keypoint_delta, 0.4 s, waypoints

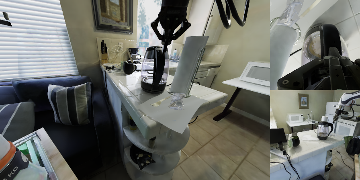R 113 -6 367, 1 95 31, -100 -1 7, 0. Camera 227, 1 43 90, 100 -3 0

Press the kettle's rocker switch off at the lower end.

R496519501503500501494500502
